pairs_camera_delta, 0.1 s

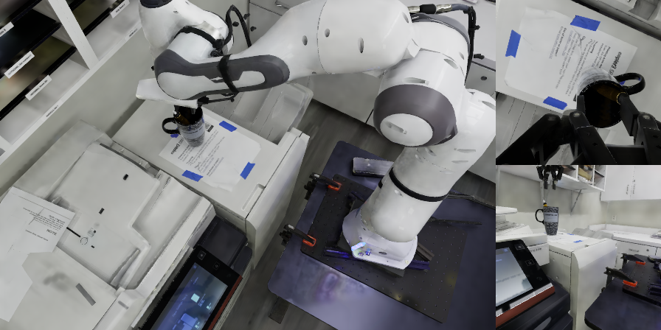R -168 -155 923, -2 45 89, -98 -18 7, 41. Camera 1020, 0 -43 -90

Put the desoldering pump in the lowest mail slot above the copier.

position x=-11 y=-5 z=+2 rotation rx=+0.6 ry=+2.6 rz=+2.6 grip=+1
